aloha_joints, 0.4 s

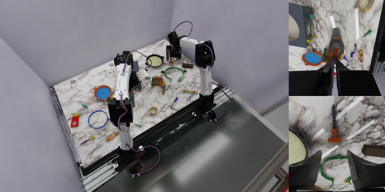R joints -8 122 99 -43 11 23, 472 -386 62, 36 -24 -90, -55 -83 0, 68. L joints -33 109 115 -90 14 68, 299 108 202, -4 -25 -97, -98 20 0, 3. Camera -183 311 940, 45 -29 -85, -54 -84 0
[-0.576, 1.901, 2.000, -1.569, 0.242, 1.182, 0.04, -0.140, 2.122, 1.720, -0.754, 0.196, 0.408, 0.81]

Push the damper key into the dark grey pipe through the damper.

[-0.576, 1.901, 2.000, -1.569, 0.242, 1.180, 0.00, -0.147, 2.151, 1.709, -0.711, 0.187, 0.398, 0.81]
